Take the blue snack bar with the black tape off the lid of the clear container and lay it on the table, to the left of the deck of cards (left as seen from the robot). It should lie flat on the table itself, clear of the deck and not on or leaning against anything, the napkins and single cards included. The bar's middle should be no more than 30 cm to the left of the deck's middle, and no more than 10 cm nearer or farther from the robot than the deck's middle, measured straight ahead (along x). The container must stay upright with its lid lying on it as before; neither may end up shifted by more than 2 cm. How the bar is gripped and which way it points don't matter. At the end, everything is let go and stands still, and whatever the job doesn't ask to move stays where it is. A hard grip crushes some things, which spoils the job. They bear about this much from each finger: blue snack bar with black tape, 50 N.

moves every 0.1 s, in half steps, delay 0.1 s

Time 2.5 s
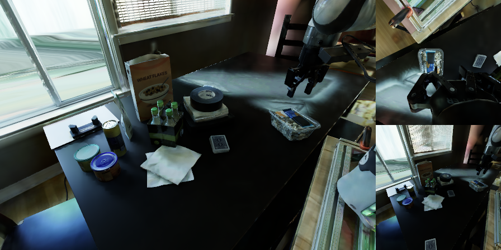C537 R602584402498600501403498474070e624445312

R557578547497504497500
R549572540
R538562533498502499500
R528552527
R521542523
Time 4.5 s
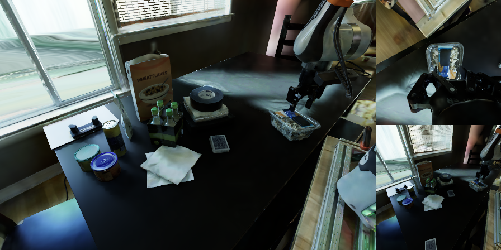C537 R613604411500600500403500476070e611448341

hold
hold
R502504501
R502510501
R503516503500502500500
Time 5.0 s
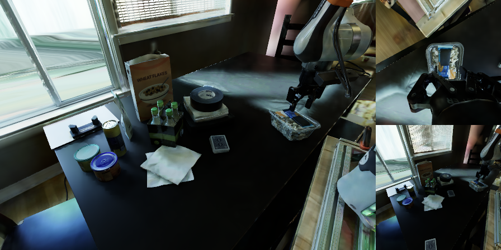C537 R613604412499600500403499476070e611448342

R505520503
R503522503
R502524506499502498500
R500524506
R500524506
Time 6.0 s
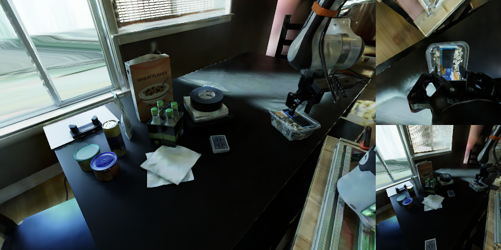C537 R615610412500600501402500479070e608451349

R499522502
R499524502
R499524502
R499524502
R499524502
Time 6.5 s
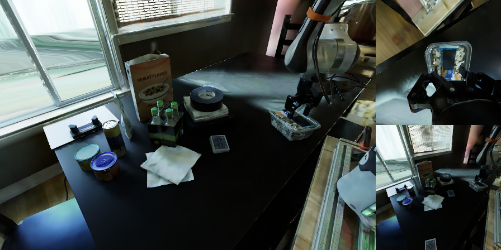C537 R615614412500600501402500479070e606453353

R499524502
R499524502
R499522502
R497522503
R497522503
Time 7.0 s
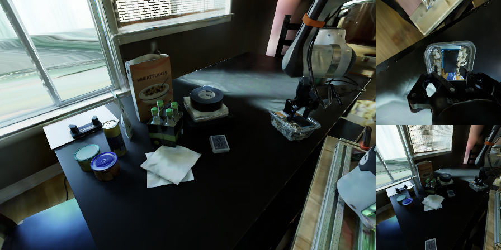C537 R615617412500600501402500479070e606455357

R500500500
hold
hold
hold
R500494500500500500495
R500488500500500500495
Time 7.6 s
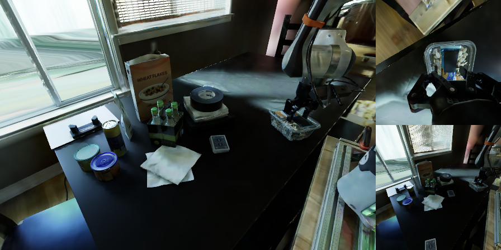C537 R615617413500600501402500479070e606455357

R499490498500500500460
R500492494498500501460
R498494494498500501460
R500496492498500499460
R503500487496500499460
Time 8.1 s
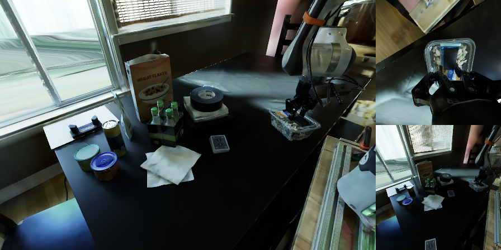C537 R615616414500600503402500479045e606455356

R501500487496500499460
R501502487496500499460
R500502485
R499502488
R497500488
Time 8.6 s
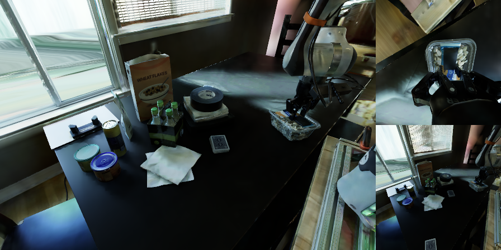C537 R615616414500600502402501478045e606455356

R497500488
R497486490
R497472490
R495438491
R493406496
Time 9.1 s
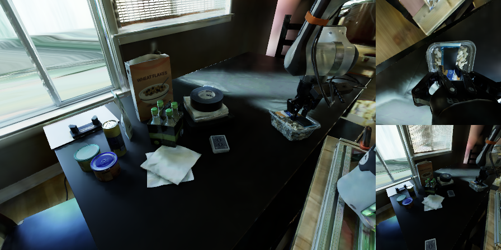C537 R617615412502600499402502478045e607453353

R486412502504502505490
R480432503506502507490
R482458501506502507490
R486476502504502505490
R489486505
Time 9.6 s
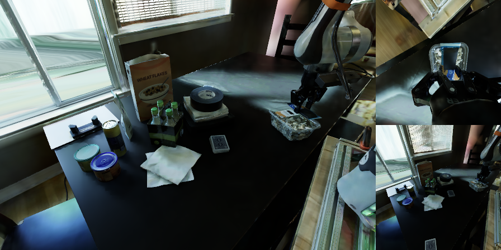C537 R616605411501600500402501479045e611449343

R490486509
R490488509
R492490508
R495492505
R497496503
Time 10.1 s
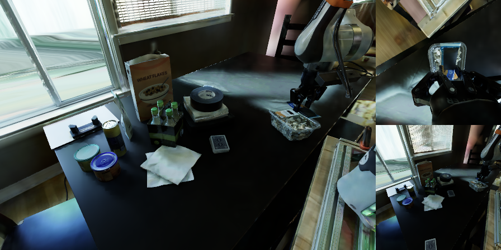C537 R615604412500600501402500479045e611448342

hold
hold
hold
hold
R483504490
R463504479
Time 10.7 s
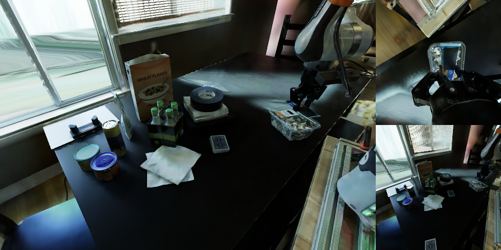C537 R615603412500600501402500479045e611448341

R440504463500504500490
R423504453
R420502450502504499490
R420500450504504499490
R420500452506504498490
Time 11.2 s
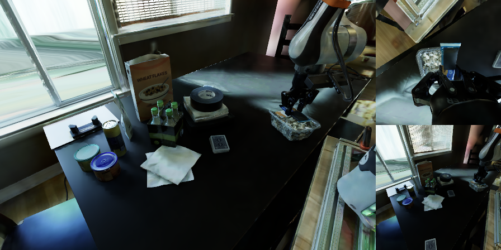C537 R604605405499600498402499483045e610447339

R420500452506506500490
R418500450506506500490
R418500450506506500490
R418500450506506500490
R416502451506506500490
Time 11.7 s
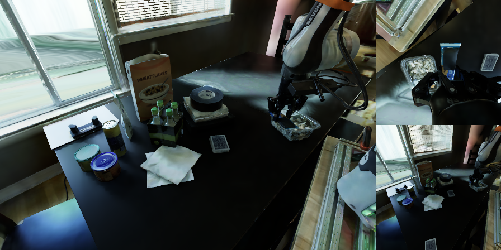C537 R586605395500600498401500488045e608446335

R416502451506506500490
R416502451506506500490
R443502466504504501490
R443502466504504501490
R438502463504506501490
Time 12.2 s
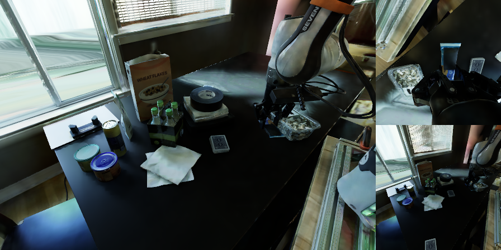C537 R573606387500600499400500493045e605446333

R426502456504506501490
R415504449505506503490
R413506449505506503490
R411506450503508503490
R412508452502508501490
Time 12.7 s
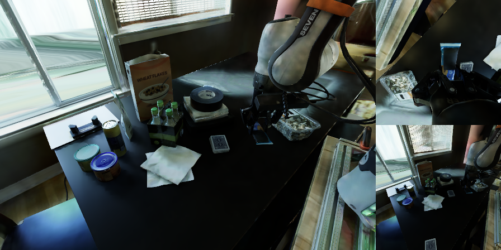C537 R559605377500600500400500498045e601446331

R409510455502508501490
R409514455502508499490
R433516469
R435522468
R432526465499504498490
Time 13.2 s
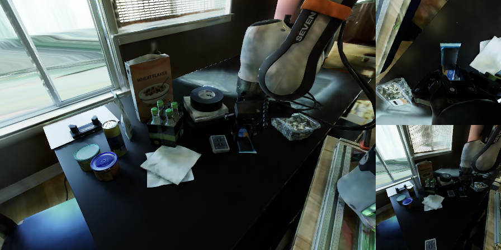C537 R545605368499600501400499502045e596447329

R420528458500504500490
R415544455
R417558455
R420570458
R433588467
